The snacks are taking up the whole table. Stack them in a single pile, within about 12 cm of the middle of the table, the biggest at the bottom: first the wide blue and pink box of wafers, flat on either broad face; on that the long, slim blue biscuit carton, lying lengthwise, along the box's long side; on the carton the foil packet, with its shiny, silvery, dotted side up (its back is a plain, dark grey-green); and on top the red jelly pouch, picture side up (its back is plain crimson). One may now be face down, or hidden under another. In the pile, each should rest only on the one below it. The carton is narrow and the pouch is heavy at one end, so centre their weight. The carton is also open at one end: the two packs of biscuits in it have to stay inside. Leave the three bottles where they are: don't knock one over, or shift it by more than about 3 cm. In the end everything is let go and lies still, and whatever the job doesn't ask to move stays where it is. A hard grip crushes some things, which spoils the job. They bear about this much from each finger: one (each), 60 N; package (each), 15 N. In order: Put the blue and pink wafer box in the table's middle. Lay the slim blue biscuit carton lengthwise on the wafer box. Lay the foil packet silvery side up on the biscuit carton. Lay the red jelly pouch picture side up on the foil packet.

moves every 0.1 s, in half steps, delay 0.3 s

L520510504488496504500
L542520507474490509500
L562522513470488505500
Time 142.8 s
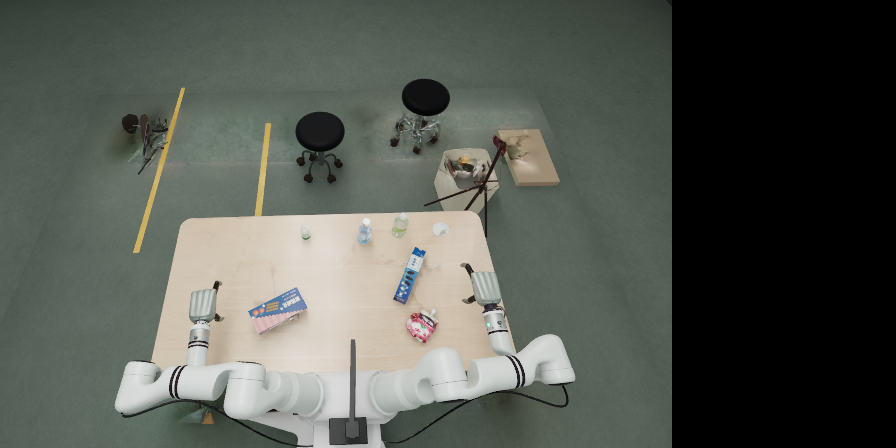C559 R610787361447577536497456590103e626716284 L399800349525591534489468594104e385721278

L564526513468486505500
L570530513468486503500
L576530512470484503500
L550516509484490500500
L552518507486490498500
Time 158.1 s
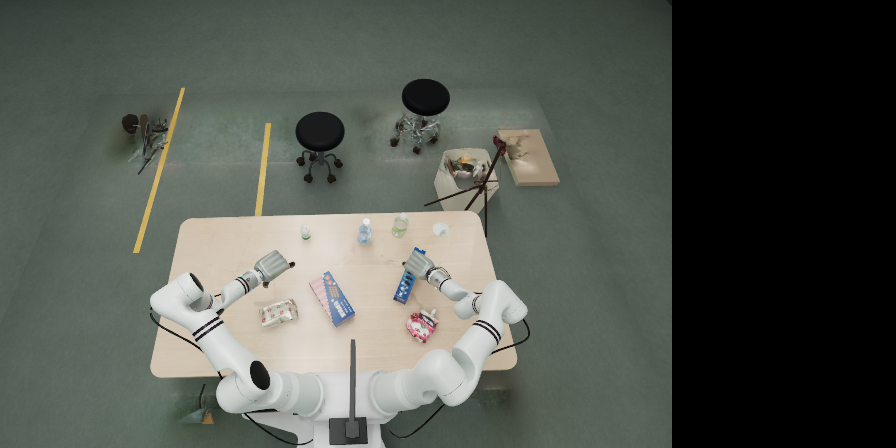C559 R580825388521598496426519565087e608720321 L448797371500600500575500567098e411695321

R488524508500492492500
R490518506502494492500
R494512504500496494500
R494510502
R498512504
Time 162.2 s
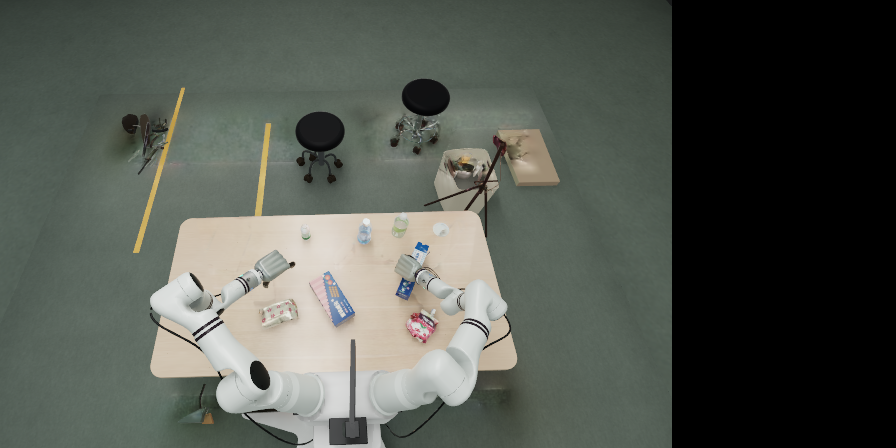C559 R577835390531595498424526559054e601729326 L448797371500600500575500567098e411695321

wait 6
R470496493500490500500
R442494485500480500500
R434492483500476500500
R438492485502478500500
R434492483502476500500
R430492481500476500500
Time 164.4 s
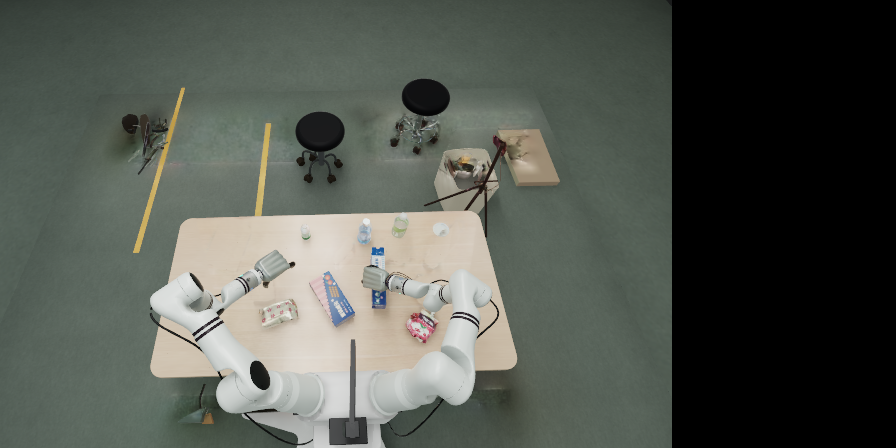C559 R538831380528595513405526518053e590725333 L448797371500600500575500567098e411695321

R444496485500480498500
R428492481500474500500
R456494489500484500500
R458494491502482498500
R444494485500478498500
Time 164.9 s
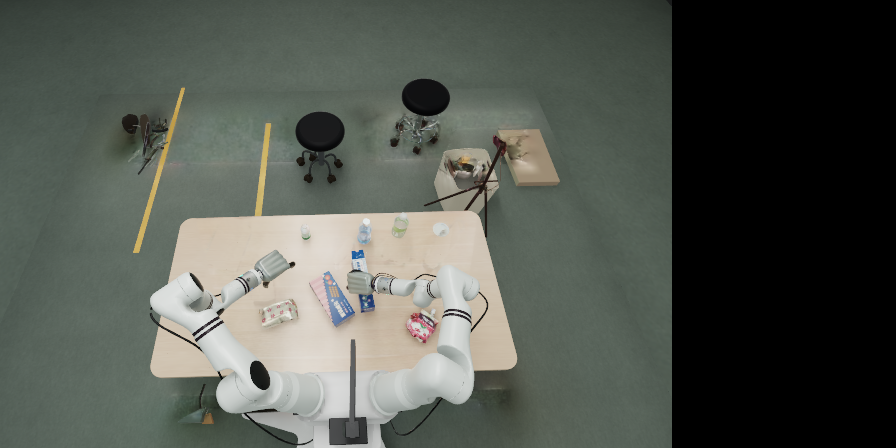C559 R523829376525595516403526501053e582724337 L448797371500600500575500567098e411695321

R428492481502474500500
R456494489502484500500
R464496491500486500500
R460496493500486500500
R454494489502484500500
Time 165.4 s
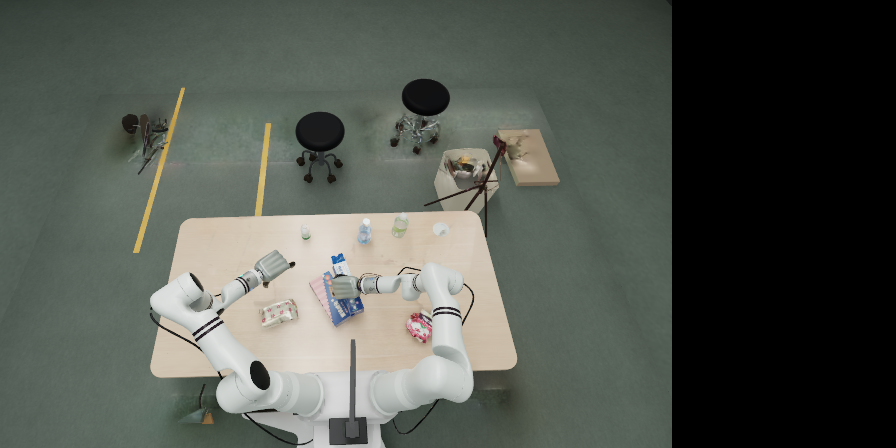C559 R510828372522595521405526485053e572723339 L448797371500600500575500567098e411695321

R464496491502488500500
R480498496502492500500
R484498496500494500500
R484498496500494500500
R482496496500494500500
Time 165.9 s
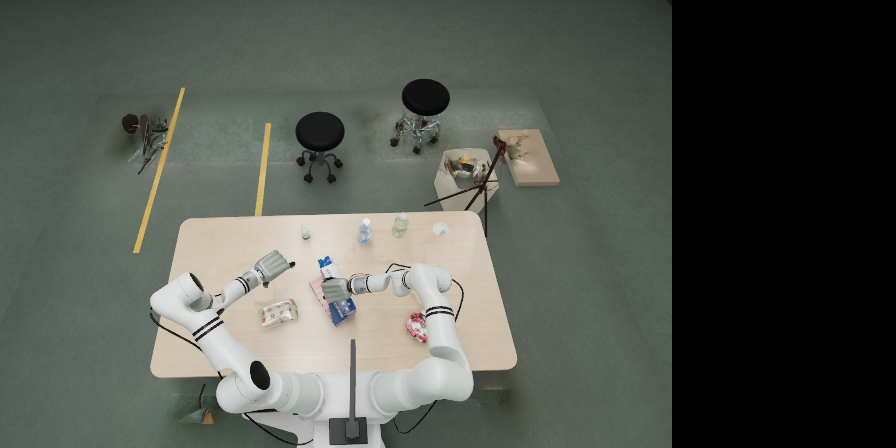C559 R501827370520595523407526475053e565722340 L448797371500600500575500567098e411695321

R486498498500494500500
R486498498
R486500496502494500500
R486498496
R492498498
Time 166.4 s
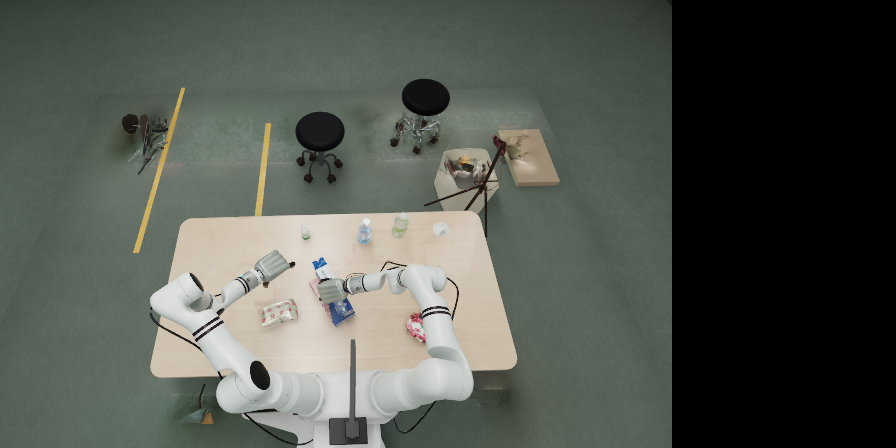C559 R497826369519595524408526470053e562722340 L448797371500600500575500567098e411695321

hold
hold
hold
hold
R498522502
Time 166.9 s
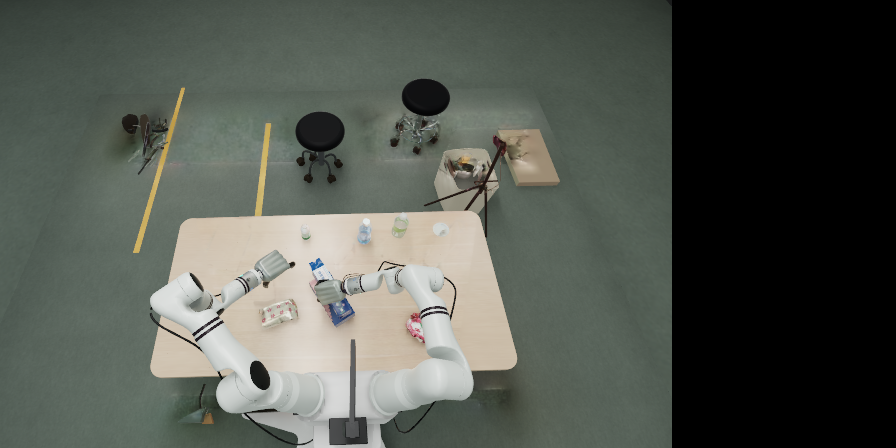C559 R496826369519595525409526469053e560724340 L448797371500600500575500567098e411695321

R500544502
R504548496
R504538496
R502518498498498500537
R502506500500498500537
R502500502500500500518
R502502500500500500505
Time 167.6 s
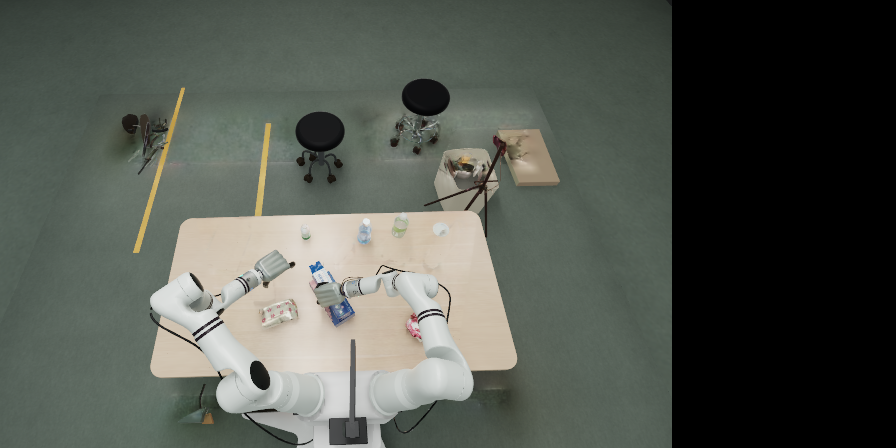C559 R495834369519595525409526468057e559731338 L448797371500600500575500567098e411695321

hold
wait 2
R502490500
R502478500
R498450502
R496432504
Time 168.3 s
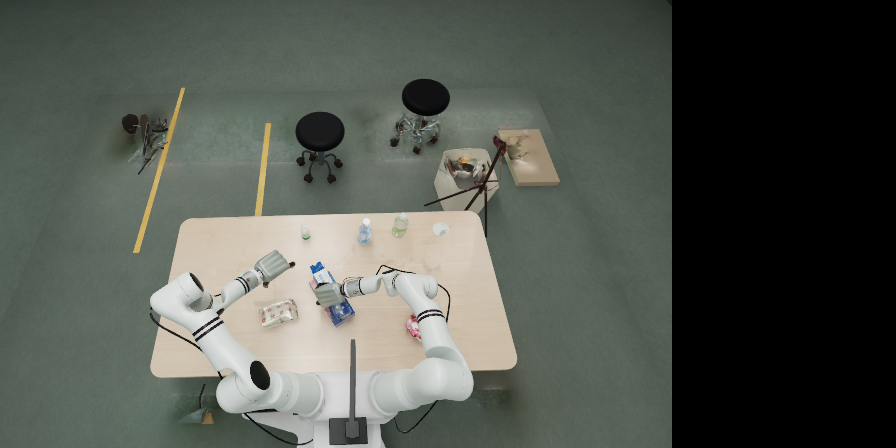C559 R496834369518595525409526468077e559730339 L448797371500600500575500567098e411695321

R496454506
R498484504
hold
hold
hold
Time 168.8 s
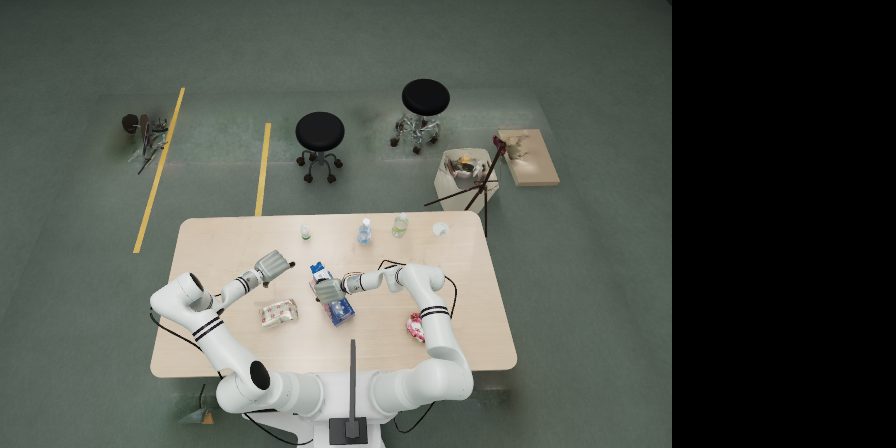C559 R495825369518595525409526468077e561720340 L448797371500600500575500567098e411695321

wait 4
R520482496496508502500
R540464491494514504500
R560474493492522506523 L498514494498488498500
R570494491492526508523 L496526488496478496500
R564504489492522506511 L498528482494478496500
R562504487492522508500 L498528484496478496500
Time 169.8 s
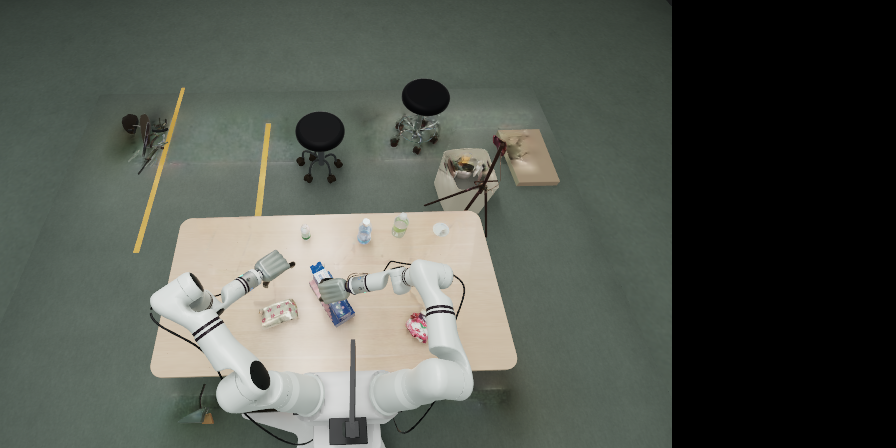C559 R502819367517596521406522474089e568717340 L448798372500600501573500569098e411696321

R564504485492524510500 L498530484498474494500
R566508485490524508500 L496532482496476494500
R564506485494522508500 L498532482496476494500
R568506483494524508500 L496532484498474494500
R566508481492524508500 L498532482496476494500
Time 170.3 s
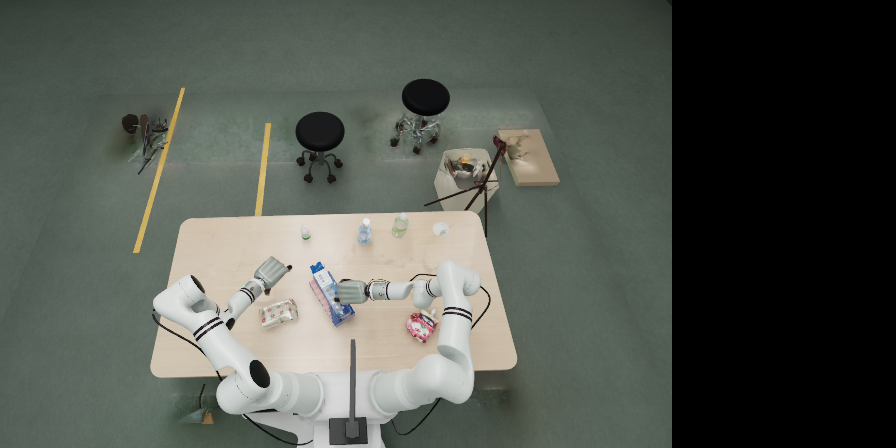C559 R518821363514598511401515493097e585718336 L447805367503600498557500582098e409703322

R566508483496524508500 L498530484496476494500
R568512481496524508500 L498530484498474494500
R570514479494524508500 L496532482498476494500
R568512479496522506500 L498532482498476494500
R570514479498524506500 L496532484498474496500
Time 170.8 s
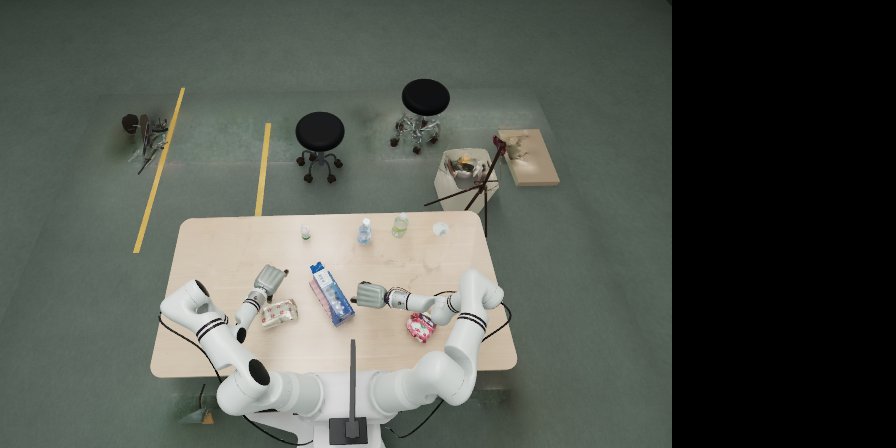C559 R535822359508600505401508512097e599722328 L445813364507600497538500593098e409715323

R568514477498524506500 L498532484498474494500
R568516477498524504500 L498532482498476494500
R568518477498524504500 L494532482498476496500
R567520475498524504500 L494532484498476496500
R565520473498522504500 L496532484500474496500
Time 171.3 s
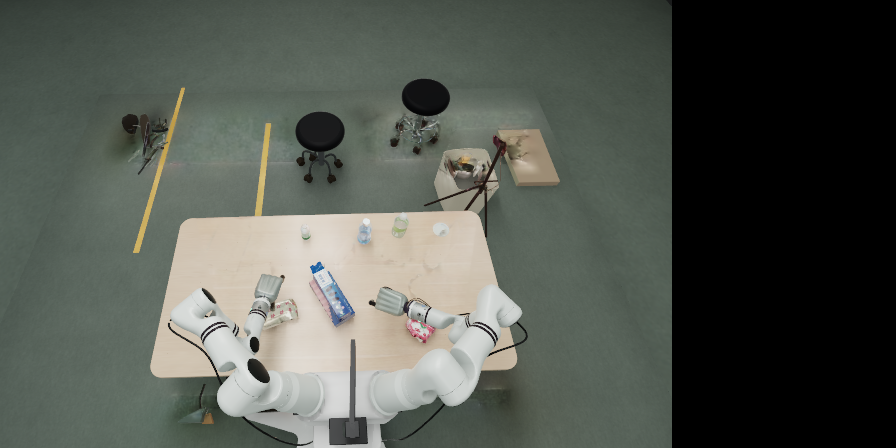C559 R550825354504600503405503530097e609726319 L445820360512599498519500598098e409727322

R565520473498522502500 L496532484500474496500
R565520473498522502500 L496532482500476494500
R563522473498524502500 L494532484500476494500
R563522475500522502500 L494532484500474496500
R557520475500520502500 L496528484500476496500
